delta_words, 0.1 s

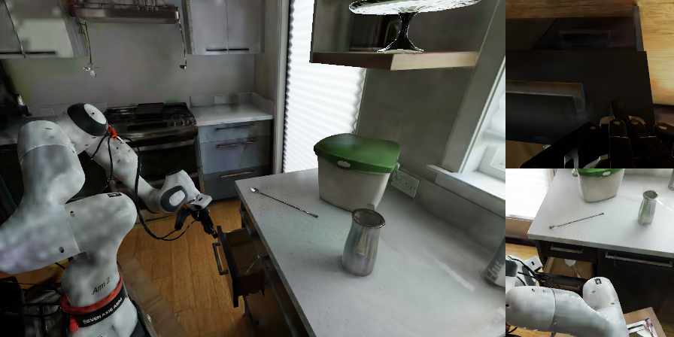R -178 764 875, 43 90 -8, -20 18 96, 0. Camera 546, 0 44 90, 100 1 0

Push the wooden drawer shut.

R right 62 down 4 away 25 tipaway 1 ccw 2 tipright 6
